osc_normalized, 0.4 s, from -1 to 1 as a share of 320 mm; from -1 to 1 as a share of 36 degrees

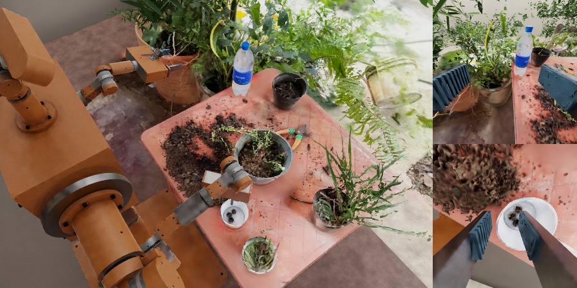R 354 -138 91, 3 1 -100, 64 -77 1, 33. L 473 399 282, 94 2 -34, 2 -100 -1, 88. Camera 67 -482 1189, 30 43 -85, 82 -57 0

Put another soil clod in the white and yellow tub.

[-0.076, 0.466, -0.097, 0.113, -0.090, 0.001, 0.26, 0.000, 0.000, 0.000, 0.000, 0.000, 0.000, -1.00]
